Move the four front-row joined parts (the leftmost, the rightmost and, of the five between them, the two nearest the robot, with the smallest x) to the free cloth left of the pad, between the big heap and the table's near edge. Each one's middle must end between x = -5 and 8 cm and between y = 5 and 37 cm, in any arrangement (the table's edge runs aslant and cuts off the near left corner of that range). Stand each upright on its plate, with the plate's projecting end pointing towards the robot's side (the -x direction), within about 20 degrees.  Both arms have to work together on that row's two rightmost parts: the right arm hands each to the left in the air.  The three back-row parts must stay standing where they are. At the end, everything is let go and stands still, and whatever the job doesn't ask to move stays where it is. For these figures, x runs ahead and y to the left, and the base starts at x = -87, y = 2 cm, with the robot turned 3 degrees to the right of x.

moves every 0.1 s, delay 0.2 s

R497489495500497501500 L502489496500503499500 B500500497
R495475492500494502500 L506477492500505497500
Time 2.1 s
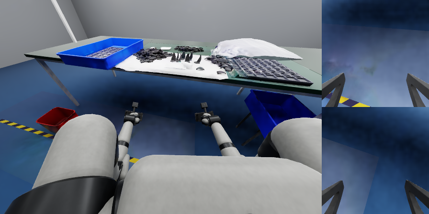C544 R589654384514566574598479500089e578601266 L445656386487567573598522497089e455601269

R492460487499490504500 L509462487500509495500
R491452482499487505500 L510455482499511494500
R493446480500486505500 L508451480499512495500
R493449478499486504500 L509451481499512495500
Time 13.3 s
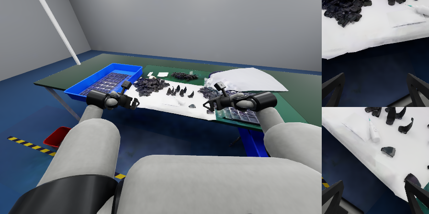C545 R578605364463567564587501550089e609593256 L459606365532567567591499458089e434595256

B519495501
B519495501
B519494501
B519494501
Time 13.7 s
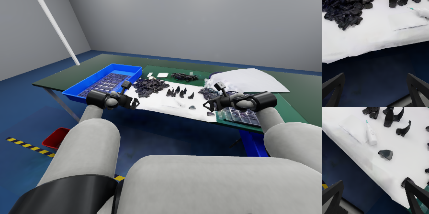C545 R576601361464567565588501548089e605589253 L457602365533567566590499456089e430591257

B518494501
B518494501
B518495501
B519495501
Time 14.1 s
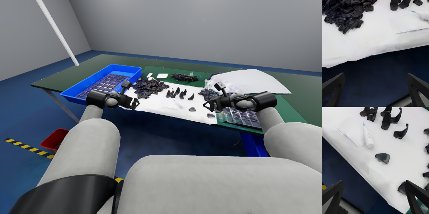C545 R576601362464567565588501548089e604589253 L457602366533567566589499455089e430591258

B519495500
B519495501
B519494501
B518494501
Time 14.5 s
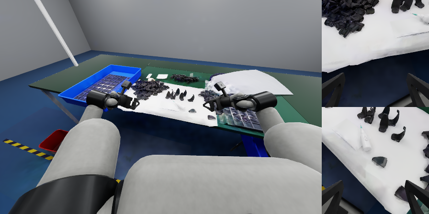C545 R574602363464567564587501549089e603590255 L455603366533567566590499456089e429592258

B518494501
B518494501
B518495501
B519495501
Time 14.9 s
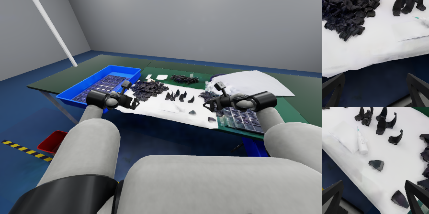C545 R578600364463567564587501550089e608588256 L458601366532567567590499457089e434590257

B519495501
B519495501
B519494500
B518494500
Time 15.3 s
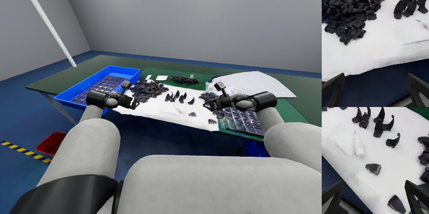C545 R579600361464567565588501548089e607588253 L459601365533567566590499456089e433590256

B518494501
B518494501
B518495501
B519495501
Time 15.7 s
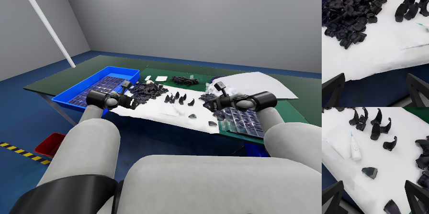C545 R577603362464567565588501548089e605591254 L457604366533567566590499456089e431593257

B519495501
B519495501
B519494501
B518494501
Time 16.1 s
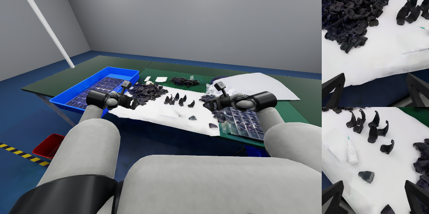C545 R576601362464567565588501548089e604588253 L457602366533567566590499456089e430591258

B518494501
B518494501
B519495501
B519495501
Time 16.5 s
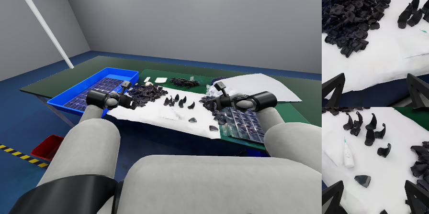C545 R573601363464567565588501548089e601589255 L453602368533567566590499456089e427591259

B519495501
B519495501
B518494501
B518494501
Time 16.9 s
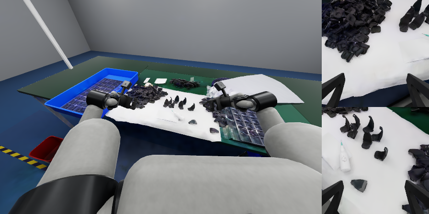C544 R574601365464567564587501549089e603588257 L454602368533567566590499456089e429591260

B518494501
B519494500
B519495501
B519495501
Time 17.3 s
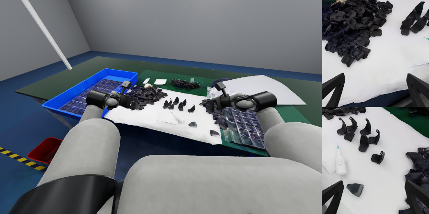C545 R576603361464567565588501548089e604591253 L457604366533567566590499455089e430593258

B519495501
B518495501
B518494501
B518494500
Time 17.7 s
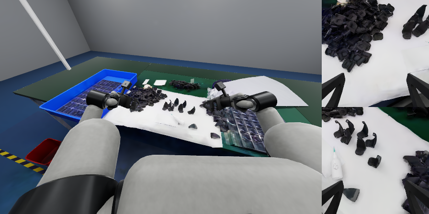C544 R577599365464567565588501548089e605586256 L457600369533567566590499455089e431589261

B518494500
B519494501
B519495501
B519495501
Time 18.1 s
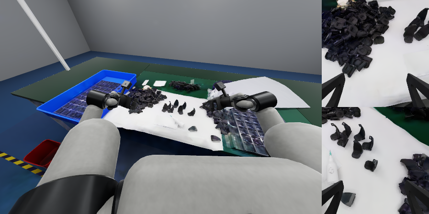C545 R577598361464567565588501548089e605586252 L458599366533567566589499455089e431588257

B519495501
B518494501
B518494501
B518494501
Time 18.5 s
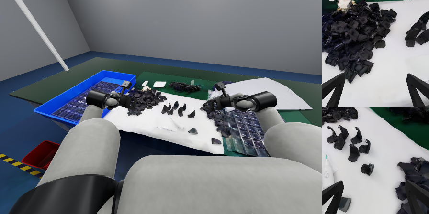C545 R579602359464567565588501548089e607590250 L460603363533567566590499456089e433592255

B518495501
B519495501
B514496501
B509497500
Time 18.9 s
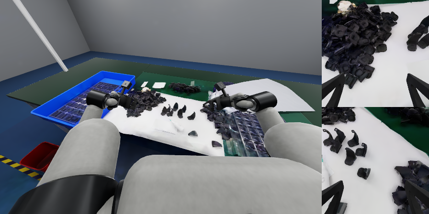C545 R576602363464567565588501548089e604589254 L457603367533567566590499456089e430592258

B505498500
hold
hold
hold
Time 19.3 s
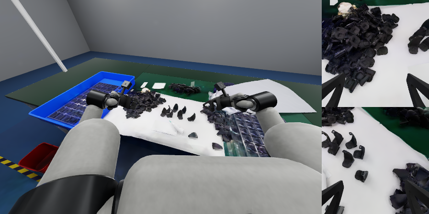C544 R573604363464567565588501548089e601592254 L453605367533567566590499456089e427594258

hold
R497507498501503498492 L510505502501501500500
R493516497503506496492 L519511504503501499500
R488524494503508495477 L528516505504501498493
R488526493503509494481 L528517506504500498493
R489524494504510494491e487512488 L530516507504501498500
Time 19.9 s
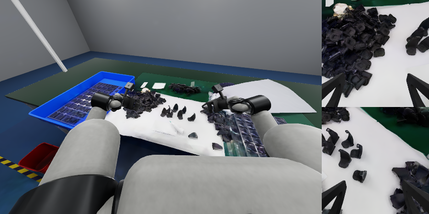C544 R570611362472568568591495542071e598596252 L460610367534565567589500455086e429596258

R489524494504510494482e488510488 L528516507504500498495e507504499
R489524494504510494482 L527518507504500498495e506503500
R489524495504510494491 L528518506504501498500
R495514497502506496500 L515510505
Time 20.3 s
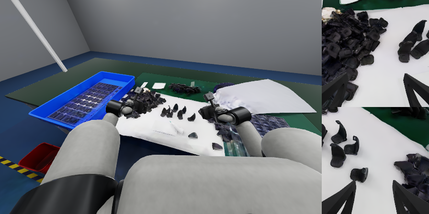C544 R565620360488565575594484529042e592601248 L473617369538561570588499452078e434600257

R499510498501504497492 L516509505503499499494
R500507499502505496492 L522512508505499499494
R495512497502505497495e480510493 L532518506504501498500
R498508498501504499500e482509492 L516508505e504500504
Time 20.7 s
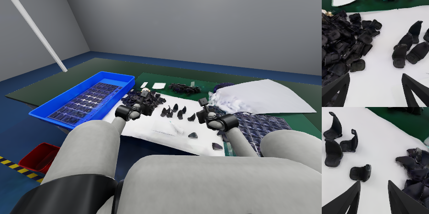C544 R563626359497564577595478522034e587604245 L482623371540557572587500452072e437601257

R498504499 L513506506503499499495e503499505
L518508507504500499495
L520511506
L515505507503500499500
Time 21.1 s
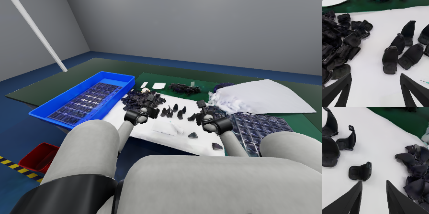C544 R563628358502563578595476517034e582607244 L490630371542555573587499451067e440603258

Re492503497 L511499508504499499500
Re491504497 L510500506503499500500
L509501505
R499501498 L506499505502500500500
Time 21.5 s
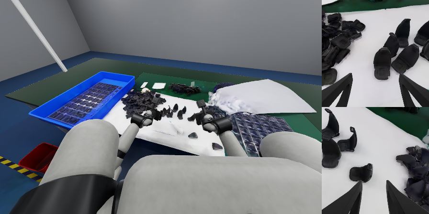C544 R563628359501562578595476518034e581607244 L496634372542553574587499451067e443604259

L505497506
L506498505503500499500
L506498505
L505500503
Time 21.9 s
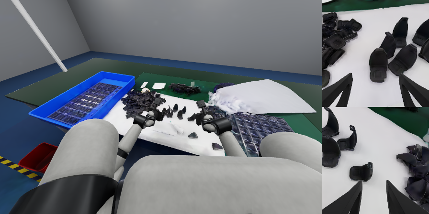C544 R562628358501563578596476518034e580608244 L498635373543551574587499450067e444605259

L503499502
L501496503
L499496503
L499496503
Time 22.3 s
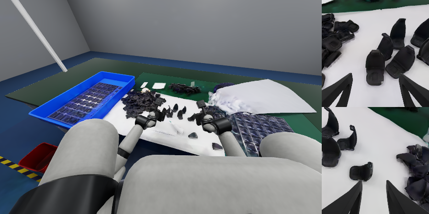C544 R562628358501563578596476518034e580608243 L500636373543551574587499450067e445605260

L499496503
L499496503
L499496503
L500497502
L500497501
hold
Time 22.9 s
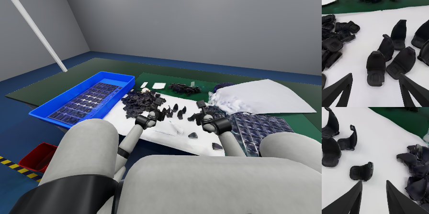C544 R562628358501563578595476518034e580608243 L500635374543550575587500450067e445605260

hold
R500508506500499500500 L504507506500501500500
R500517513 L507516512500502500500
R501513511 L507512508
R501507511 L508507507
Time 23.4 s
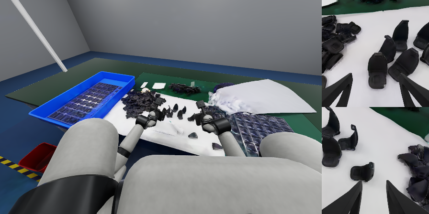C544 R562633360500564577595477519034e580608244 L500639376543551575587501450067e446605261

R499506513502499500500 L509506509501503499500
R500510513 L509509509
R501508510 L506508507
R500501509e494501504 L506503505
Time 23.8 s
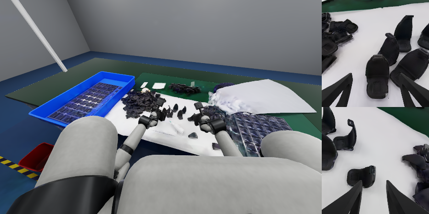C544 R562637363500564577595477520034e579608246 L502643380544550575586501449067e449605265

R501501507e493501503 L506502504
R500502507 L506502504
R501504507 L506502504
R501502508 L506502504
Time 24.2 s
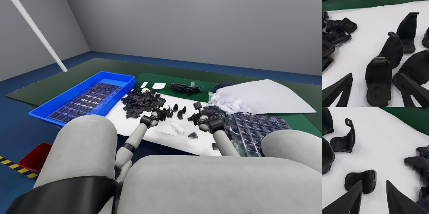C544 R562639366500563577595477520034e577609248 L503645382544550575586501449067e451605267

R500501508 L506502505
R500501507 L506502503
R500499505 L504500501
R501497503 L503498500
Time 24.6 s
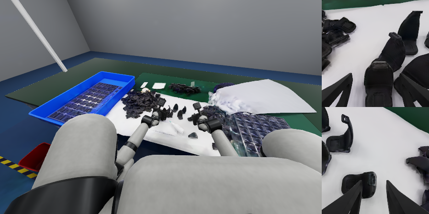C544 R562641367500564577595477520034e577609249 L505647383544550575586500449067e452605269

R501497502501499499466 L502499499499502500460
R501497502501499499466 L502499499499502500460
R501498502500500500481 L501499500500501500460
R501500500500500500492 L501500499499500500461
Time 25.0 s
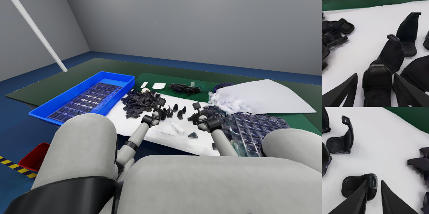C544 R562641368499563578595477520008e577609250 L505646384545550574585500448040e453605269

R501500500500500500492 L500501499499500500461
R501499500500500500492 L500501499499500500461
hold
hold
